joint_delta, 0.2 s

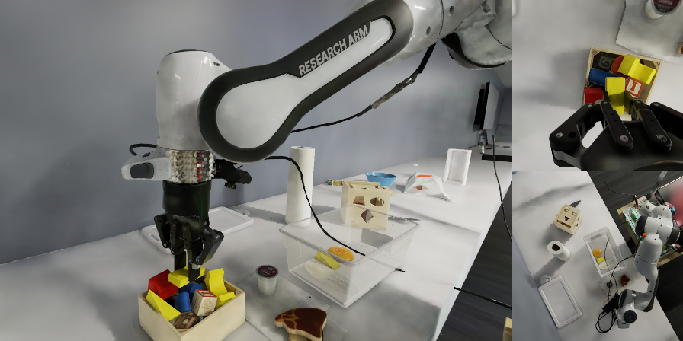R joints 24 20 18 -104 -13 126 -58, 501 415 107, 7 0 -100, -95 -30 -7, 28. Camera 135 594 359, 72 -67 -19, -67 -74 3

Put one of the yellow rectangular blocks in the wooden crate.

R501504498491496513505472
